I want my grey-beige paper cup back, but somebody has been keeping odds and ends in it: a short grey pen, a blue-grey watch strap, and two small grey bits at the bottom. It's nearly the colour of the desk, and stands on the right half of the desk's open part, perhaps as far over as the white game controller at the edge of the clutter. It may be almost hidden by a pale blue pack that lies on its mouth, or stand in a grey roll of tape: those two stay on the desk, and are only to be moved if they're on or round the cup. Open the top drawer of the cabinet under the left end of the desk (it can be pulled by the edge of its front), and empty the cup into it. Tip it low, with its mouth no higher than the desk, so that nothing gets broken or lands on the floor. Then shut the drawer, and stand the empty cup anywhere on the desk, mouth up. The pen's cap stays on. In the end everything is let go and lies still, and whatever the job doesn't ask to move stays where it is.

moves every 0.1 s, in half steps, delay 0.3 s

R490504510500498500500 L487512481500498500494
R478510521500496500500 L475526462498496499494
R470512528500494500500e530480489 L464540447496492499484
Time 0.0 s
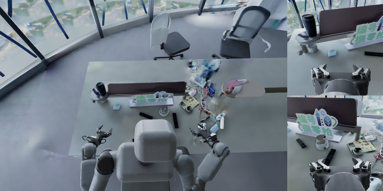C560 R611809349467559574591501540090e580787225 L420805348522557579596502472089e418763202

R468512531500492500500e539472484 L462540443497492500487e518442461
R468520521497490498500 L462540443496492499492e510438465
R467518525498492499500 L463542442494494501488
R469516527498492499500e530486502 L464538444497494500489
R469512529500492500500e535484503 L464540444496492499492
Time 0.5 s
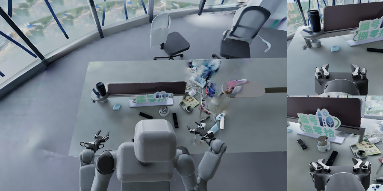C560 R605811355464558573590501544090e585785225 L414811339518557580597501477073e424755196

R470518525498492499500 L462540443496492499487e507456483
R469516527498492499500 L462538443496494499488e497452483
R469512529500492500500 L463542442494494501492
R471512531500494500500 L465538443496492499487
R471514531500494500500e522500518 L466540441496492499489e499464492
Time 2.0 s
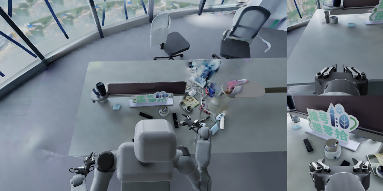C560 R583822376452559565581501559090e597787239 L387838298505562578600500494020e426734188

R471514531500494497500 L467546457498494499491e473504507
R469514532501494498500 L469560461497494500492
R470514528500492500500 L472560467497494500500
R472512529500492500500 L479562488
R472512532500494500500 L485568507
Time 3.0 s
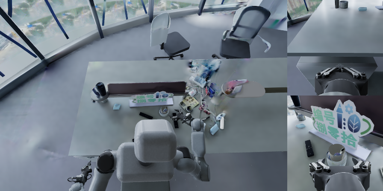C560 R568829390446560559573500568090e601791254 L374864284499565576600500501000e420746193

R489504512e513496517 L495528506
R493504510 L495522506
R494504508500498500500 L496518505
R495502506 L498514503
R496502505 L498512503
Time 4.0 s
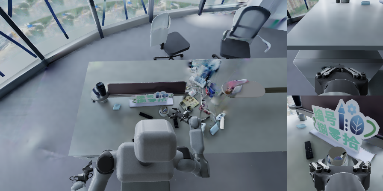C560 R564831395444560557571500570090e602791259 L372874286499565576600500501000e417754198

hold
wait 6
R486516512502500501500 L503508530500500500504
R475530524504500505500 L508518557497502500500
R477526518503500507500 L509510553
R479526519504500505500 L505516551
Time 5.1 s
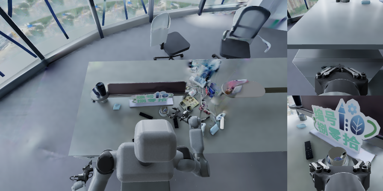C560 R563831396444560557571500570090e602792261 L372876287499565576600500501000e416756199

R476530527507500507500 L503532551
R480524518504500505500 L503522544
R481524516502502504500 L501516526
R478524521505502506500 L499520514
R478526516503500507500 L501516513
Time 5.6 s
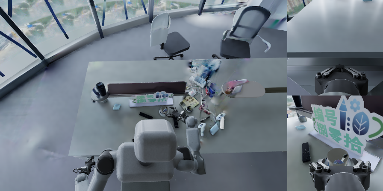C560 R557838401441555559570500571090e597795264 L374881301500565576600500500000e414763204

R483520513502500504500 L498512506
R489510512503502502494 L498512496
R493508507500502503494 L497510493
R495504504499500502488 L498512489
R498500503500500500488 L499514484
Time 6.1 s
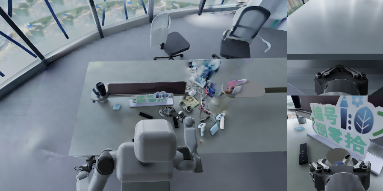C560 R553843405439551561570499571089e593797267 L374885304500565576600500500000e413767207

R499500502502500501488 L500516480
R500500500500500500488 L502514477
R501502498500502500488 L501516468
R501502498500500500494 L501516461494498498500
R498502499500500500494 L501516454487498498500
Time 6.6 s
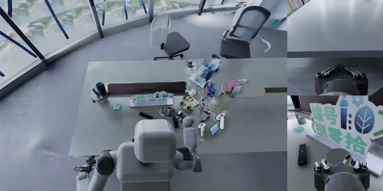C560 R553844406439550561570500571073e592798267 L373886303500564577600501499000e413767207

R500502500500500500494 L501516447484498498500
R501500498500500500504 L502516440481498499500
L501516437477498498500
L503514428476498500500
L501514420476500500500
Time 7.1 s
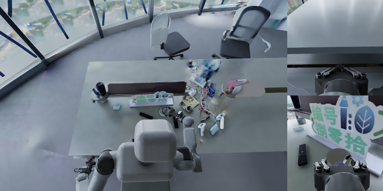C560 R552844406439550561571500571073e592798267 L373886299500567575600501499000e413765206

R500496500 L501512410476500500500
R500492500 L501512402476498500500
R500482500 L501510400480498500500
R502474501 L501510400483498500500
R500468503 L501510402484498498500
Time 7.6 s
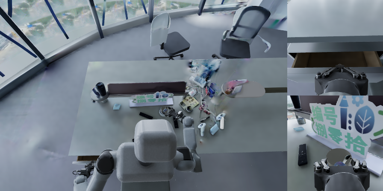C560 R552844406439550561571500571073e592798267 L374886286500577563600500499000e412757202

R502462501 L501508402486498499500
R502456501 L500508401487498501500
R502454504 L500508401488498499500
R500454503 L500508401488498499500
R500454503 L498508400490498500500
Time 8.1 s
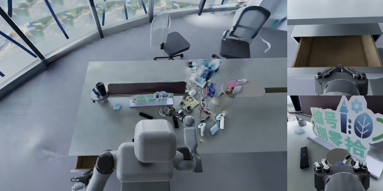C560 R552838405439550561571500571073e593797267 L374887267500583556600500500000e413750197

R500454503 L500508401490498500500
R500460503 L498506403491498499500
R500462503 L499506406493498500500e520494490
R500472503 L500488436493498500500e519482487
R500478503 L499468467494496501500
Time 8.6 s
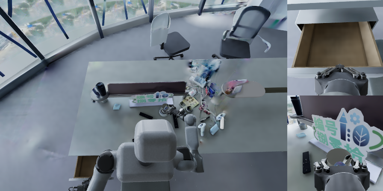C560 R552828405439551561571500571073e595796267 L374887249500585553600500499000e416746195

R500486503 L498456499
R500490503 L501460516
R500492503 L498466516
R500492503 L500474510
R500494503 L500478507
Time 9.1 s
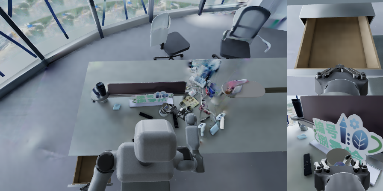C560 R552824405439551561571500571073e596796267 L374882240500587549600500500000e419740192

R500496503 L500482507
L499484504
L499486504
L499488502
L498488503
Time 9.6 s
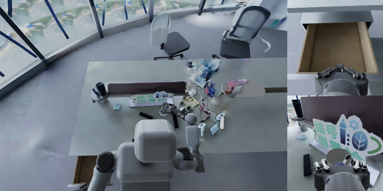C560 R553823405439550561571500571073e596795267 L374876243500587550600500500000e419736190

L499488502
L499490502
L500494500
hold
hold
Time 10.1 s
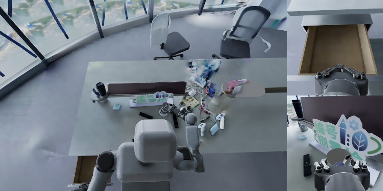C560 R553823405439550561571500571073e597795268 L374874244500587550600500500000e419734190

L498498496
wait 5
R487500493500498500500 L510484520504504498514
R477500488500496500500 L521470540510508497507
R466502483500492500500 L526460553514510498510
R464506479499492502500 L527456554513508499505
R464506479499492502500 L529456553511508498500
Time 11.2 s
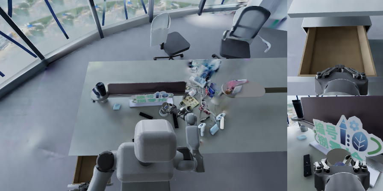C560 R552822405439550561570499571073e596795267 L375871246501586551600500499005e419732190

R464506479498492499500 L529456555514510498509
R461506479498492499500 L528456557514510498509
R464504479500492500500 L529458553513510499506
R464506479500492500500 L529458555513510499509
R462506478500492500500 L530458554512510497508e489480502
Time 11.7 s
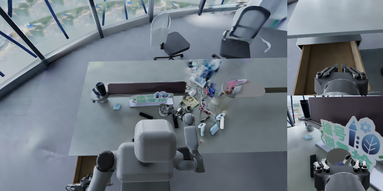C560 R544823401435550557566500576073e596796267 L382861259506579561600499491017e421728189

R462504478499492502500 L529456555514510498506e486480502
R464504479499492502500 L533460553513510499510
R462504480500492500500 L535460555511510498509
R461504479500492500500 L532460555512510497506
R462504478500492500500 L537464554512510497508
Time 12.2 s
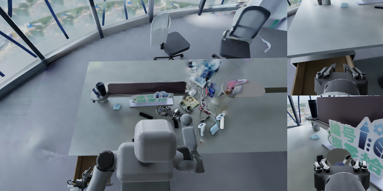C560 R536823397431550553561500580073e596796266 L389850272512572569599499483029e420724189

R462506478500492500500 L543470553512510497507
R464504479500492500500 L545472554512512497505
R464504479497492500500 L550480553512512497507
R464504479499492502500 L556484555512512497506
R462502480500492500500e478510499 L557486554511510495500
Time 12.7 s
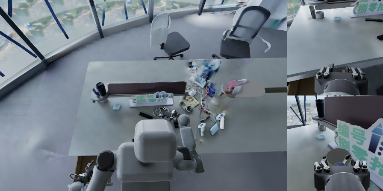C560 R528823393428550548555499583073e595796266 L397841285519564574597499476042e419723189

R462502480500492500500e476512500 L557486554512510494507
R460496484500492503500 L557488554512512494507
R463498483502492501500 L557490551509512494505
R464500482500492500500 L557488551509510494507
R462500480500492500500e471512499 L557488551511510495506
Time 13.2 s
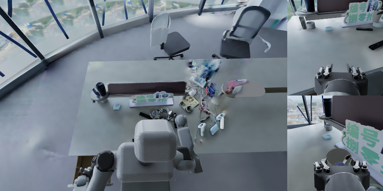C560 R520824388425550543550500587073e592798266 L411837298529556578594498467051e418728189

R461500482500492500500e464516499 L557488551511512495500
R462496485500494503500 L557488551511512495507
R462496485502494501500 L556488553512510494506
R462498480500492500500 L557490551512510494500
R462498480500492500500e467512501 L557490551511510495507
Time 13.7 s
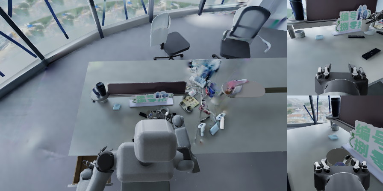C560 R511824384422551538544500590073e588800266 L424835310538548579591497458060e416735192

R463500483502492501500e461514499 L557488551511510495506
R461496486500494503500 L555486550511512495500
R464498484499492502500 L555488550509512494507
R462498480500492500500 L557488551511512495506
R464500482502492501500e477508501 L558488549511510495500
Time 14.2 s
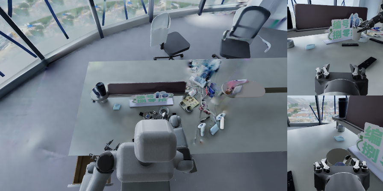C560 R503825379420551533538500592073e583802266 L438833322547539579587497450069e413746196

R462498480502492501500e474508501 L555488550511510495507
R461498482499494502500 L555488550511510495506
R461500482499492502500 L554490549511510495500
R461498482500492500500 L555492547509510494507
R464500482500492500500 L555494550509510494506
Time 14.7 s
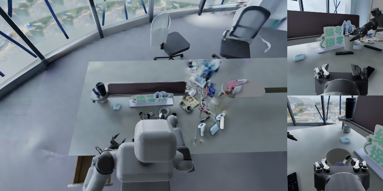C560 R495825375418550528532500595073e579803267 L452830335556530578582498442078e411758202

R462500480502492501500 L554494549508510496500
R469500485502492501500e479506502 L553498550507508497500
R472500487e479506502 L553500550507508497500
R474498491499496502500 L553500550507506497500
R483498493 L550506551
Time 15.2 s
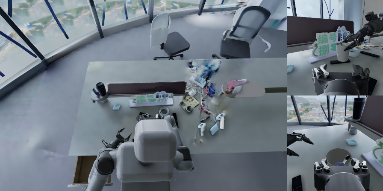C560 R487825371417550522526500597073e577803268 L466828347563521575577499436085e411771212

R489498495 L550510553
R492500494 L545510550
R494500495 L528504533
R495502496 L521506525
R495502496 L523508526
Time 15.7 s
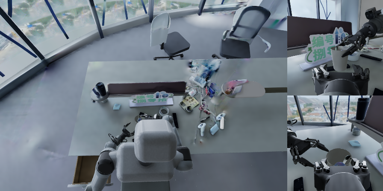C560 R484824369416550520523500597073e575804268 L479829360565518574575500434086e415783222

R497500498 L524506525
R497500498 L519504521
L514506518
L512504514
L509504511
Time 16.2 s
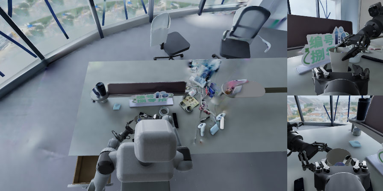C560 R483824369416550520523500597073e575804268 L484830366565518574575500434086e419789228

L510502510
L507502510
L509502509
L507504510
L507502507
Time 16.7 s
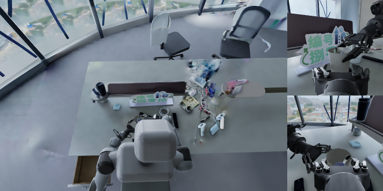C560 R483824369416550520523500597073e575804268 L487831369565518574575500434086e420791231

L504502505
Le490500507
Le490500507
hold
hold
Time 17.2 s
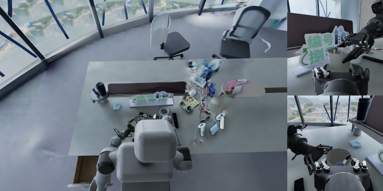C560 R483824369416550520523500597073e575804268 L488832370565518574575500434086e421792232

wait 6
L500496500
L500492497
L501494498501502498494
L500498500501502498494
L498502499500500500488
L498498499500500500488
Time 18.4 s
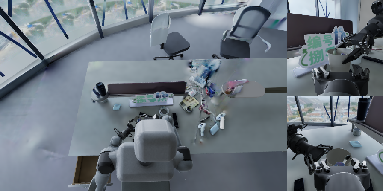C560 R483824369416550520523500597073e575804268 L489831371566518573574500433085e420792233

L498498499500500500488
L497500500500500500488
L500500500500500500488
L500500500500500500488
L500500500500500500494
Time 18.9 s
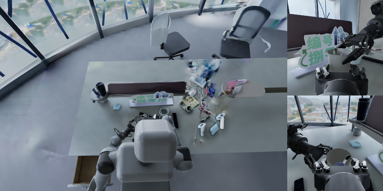C560 R483824369416550520523500597073e575804268 L488831371566517573574501433068e419792233

L500500500500500500494
R500500500500498500517 L500500500500500500494
R500500500500498500517 L500500500500500500504
R502502501500500500513
hold
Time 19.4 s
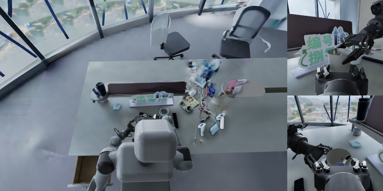C560 R483824369416550520523500597075e575804268 L488831371566517573574500433065e419792233

hold
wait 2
R518484496
R536470491
R550460492 L479502485497494500500
R554460490 L457502471497490500500
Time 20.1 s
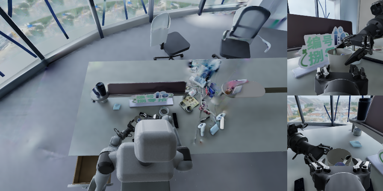C560 R483824368415550519523501597089e575804268 L488831371566517573574500433065e419791233

R545470493 L445502460499488502500
R533480495 L440500460500486500500
R526484494e533488499 L443502459498486499500
R520488497e532488501 L442502461497486500500
R517496497 L442500461499486502500
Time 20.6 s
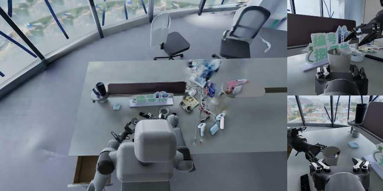C560 R493815366415550520523500597089e581802267 L479832365561519577579500438065e418786225

R510496497 L444500462499486502500
R506498499 L442502461497486500500
R504500498 L440500460499486502500
R502500497 L442500461499486502500
Re516494502 L445500460498486499500
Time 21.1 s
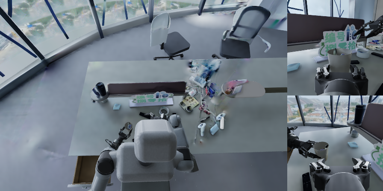C560 R497813366416550520523500597089e586800267 L466833355551520583585500448065e418777214

Re518494503 L442500461500486500500
L442504461499486502500
L440506460497486500500
L439504458497486500500
L440504460497486500500
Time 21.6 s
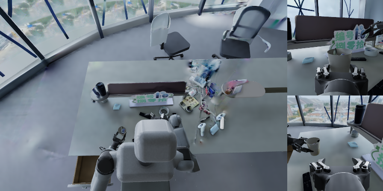C560 R497813366416550520523500597089e588800267 L450832344539521589592500460065e420766203

L440504460497486500500
L439506458497486500500
L442506458498486503500
L442506458498486503500e499466484
L439504458497486500500e498468486
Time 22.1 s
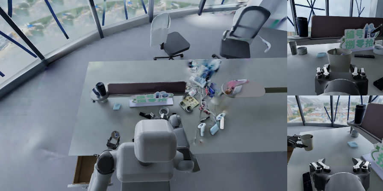C560 R497813366416550520523500597089e588800267 L434833334528523593596499471065e422757197

L442506458497488500500
L442506458497486500500
L441508455497486500500
L443506456497486500500
L444508455494486501500
